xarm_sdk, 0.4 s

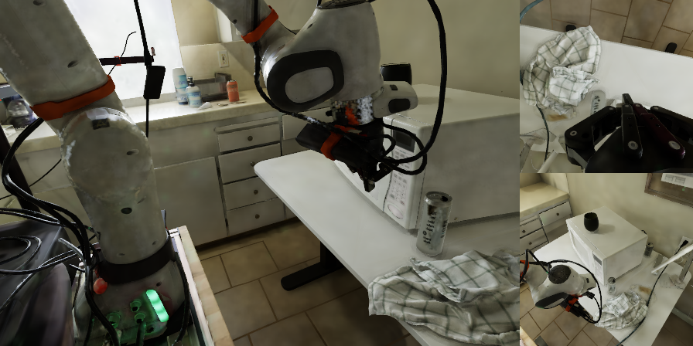R 455 -101 232, 30 7 -95, -13 99 3, 0. Camera 57 -482 516, 35 84 -42, 90 -42 -9
arm.set_servo_cartesian([455.0, -101.3, 232.3, 178.2, 17.8, -173.3])
arm.set_gripper_position(0)

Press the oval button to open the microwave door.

arm.set_servo_cartesian([505.2, -73.0, 202.6, 175.2, 24.1, -174.9])
arm.set_gripper_position(3)
